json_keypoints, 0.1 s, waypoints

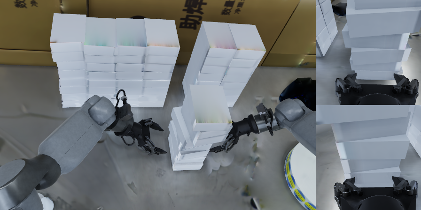R 523 -169 72, 0 82 -58, 100 0 -1, 89. L 522 -20 73, 0 -81 -58, -100 -1 1, 89. Camera -4 202 1010, 58 -19 -79, -11 -98 15
{"right": {"points": [523.9, -267.5, 141.7, 468.7, -169.3, 73.2, 578.1, -169.7, 71.7]}, "left": {"points": [521.6, 77.1, 143.3, 467.1, -20.8, 73.7, 576.5, -19.8, 72.6]}}

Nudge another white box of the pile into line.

{"right": {"points": [524.5, -258.7, 168.8, 470.0, -160.1, 100.1, 579.4, -160.4, 100.2]}, "left": {"points": [511.4, 59.8, 166.4, 455.2, -39.5, 100.3, 564.6, -41.8, 101.2]}}
